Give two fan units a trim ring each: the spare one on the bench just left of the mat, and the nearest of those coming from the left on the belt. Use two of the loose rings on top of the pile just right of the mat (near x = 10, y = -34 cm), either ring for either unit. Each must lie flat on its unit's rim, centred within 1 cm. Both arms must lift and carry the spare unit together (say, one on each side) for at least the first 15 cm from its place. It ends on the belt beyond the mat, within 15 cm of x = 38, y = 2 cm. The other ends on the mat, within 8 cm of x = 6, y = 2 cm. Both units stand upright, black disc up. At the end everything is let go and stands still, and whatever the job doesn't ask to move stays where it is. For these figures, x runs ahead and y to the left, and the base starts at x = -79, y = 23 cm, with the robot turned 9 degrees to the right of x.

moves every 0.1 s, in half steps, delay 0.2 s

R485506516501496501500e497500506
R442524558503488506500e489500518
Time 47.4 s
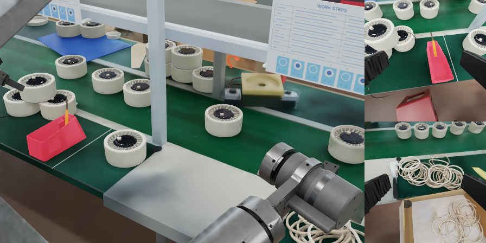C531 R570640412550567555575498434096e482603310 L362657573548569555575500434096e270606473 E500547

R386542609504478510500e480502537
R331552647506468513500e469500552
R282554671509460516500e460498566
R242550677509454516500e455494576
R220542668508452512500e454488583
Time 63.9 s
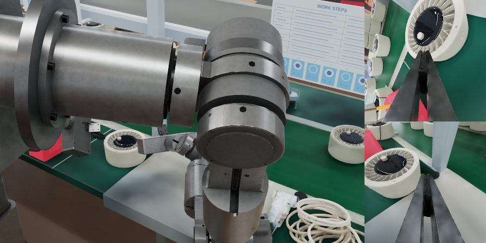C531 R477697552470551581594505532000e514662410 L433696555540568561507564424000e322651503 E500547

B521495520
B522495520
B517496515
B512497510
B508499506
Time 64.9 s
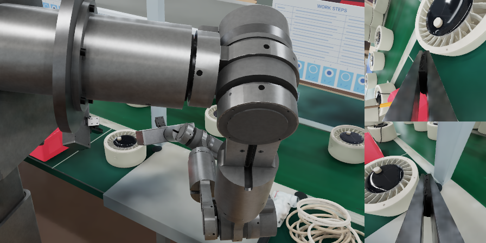C531 R475697561466551579593505537000e517662421 L430696562538568563511564424000e321651505 E500547

hold
R494512502 L496512501
R492522500 L492522500500498500500
R492520500 L489524499
R492520500 L491522499
R494514500 L494514500
R496512501 L500514500
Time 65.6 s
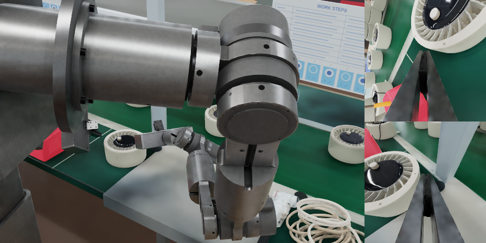C531 R473702561466551579593505537000e517662422 L428701562537568563511564424000e320652504 E500547

R496514501 L502516499
R498514501 L501516498
R498514501 L502514499
R498512501 L502512499
R500512500 L502512499
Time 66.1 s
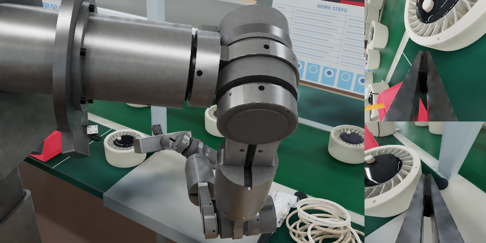C531 R472706561466551579593505537000e517662422 L428705562537568563511564424000e320652503 E500547

R500510500 L500510500
R498508499 L500508500
R498508501 L502510499
R500506500 L501508498
R500504500 L501506498
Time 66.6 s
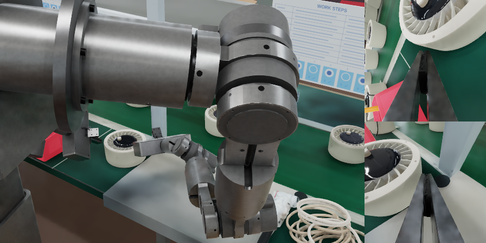C531 R472708561466551579593505537000e518662423 L429707563537568563511564424000e320652503 E500547

R498506501 L502506499
R496506499 L502504499
R496504499 L502504499
R498504501 L502504501
R498504501 L502504501
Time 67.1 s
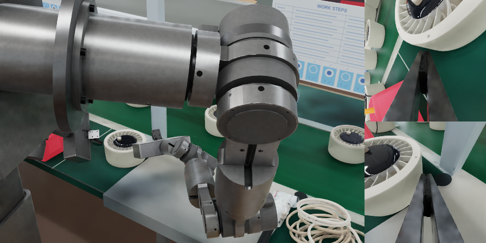C531 R471710561466551579593505537000e518662423 L429709562537568563511564424000e321652502 E500547

R498504501 L502504499
hold
R498500501 L504502499
R496500499 L506502500
R494502500 L504500501
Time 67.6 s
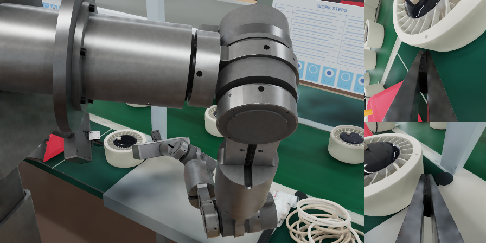C531 R471710561466551579593505537000e518662423 L430709562537568563511564424000e322652502 E500547

R494502500 L504500499
R496500499 L506502500
R496502501 L506502500
R496502501
R496500499
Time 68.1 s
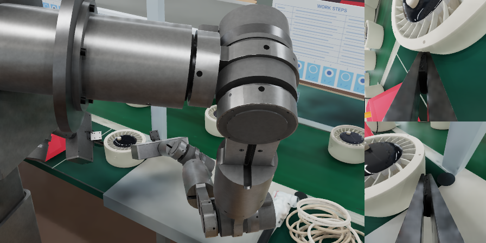C531 R470711561466551579593505536000e517661423 L431710563537568563511565424000e323652502 E500547

hold
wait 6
R498500499 L502498499
R498498499 L502496499
R498492499 L502490499
R498488499 L502486499
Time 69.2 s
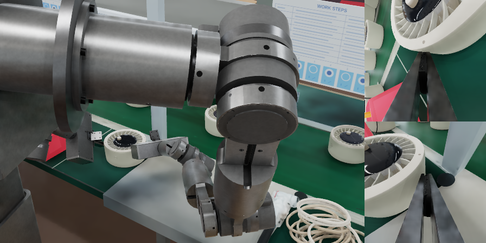C531 R470710562466551579593505537000e517661423 L431710562537568563511564424000e323652502 E500547

R500488492500502500500 L505486494
R504488484500504500500 L508488491500504500500
R506488479500506500500 L511486488500506500500
R508486477500506500500 L513484488500506500500
R507484475500508500500 L514482485500508500500
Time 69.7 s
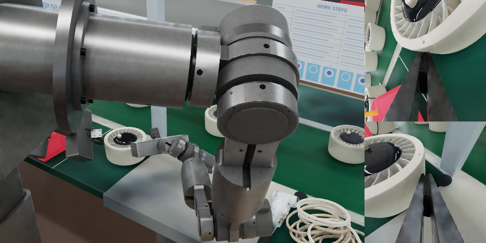C531 R471706559469551580594504534000e514662419 L432706561538568563509564424000e323651503 E500547

R510484472500510500500 L514480485500510500500
R508484470500508500500 L516480485499510498500
R508482470500508500500 L516480485499508498500
R510482470501508502500 L516480483500508500500
R508484470499508502500 L516478483500510500500
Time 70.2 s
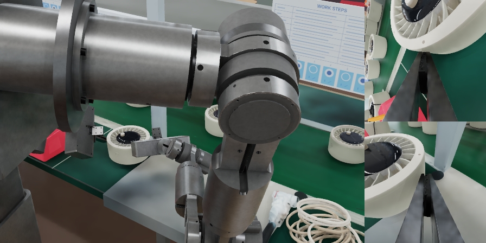C531 R475701552476551583597504526000e507663409 L436701557543568559503564423000e322651504 E500547

R508484470498508501500 L516480485500510500500
R508482470500508500500 L516480485500508500500
R508482470500508500500 L516478483500508500500
R508482470500508500500 L516480483499508498500
R508482470501510502500 L518480484499510498500
